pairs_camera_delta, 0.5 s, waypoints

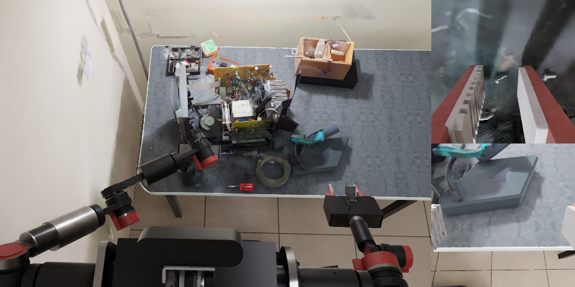R 389 140 1218, 5 -45 89, 100 2 -4, 70. L -52 65 1452, 2 26 97, -100 -5 3, 19. Camera 1383, -1 -38 -92

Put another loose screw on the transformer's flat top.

R: rotation rx=+0.0 ry=+0.1 rz=+0.0 | L: position x=-1 y=+0 z=+5 rotation rx=-0.1 ry=+0.3 rz=+0.0 grip=+1
